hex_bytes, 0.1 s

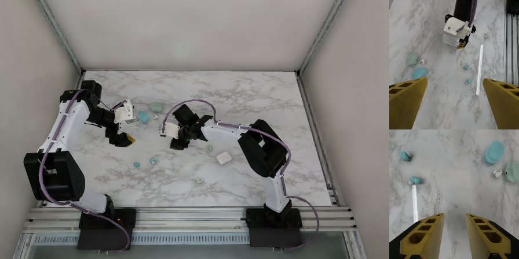R -78 907 476, -52 83 19, 12 -14 98, 38. L -219 770 448, 62 78 10, 16 -1 -99, 94. Camera 956, 1 86 50, 100 -1 0

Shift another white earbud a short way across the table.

7C077A7C486C7C473F9617FD801803800800800000
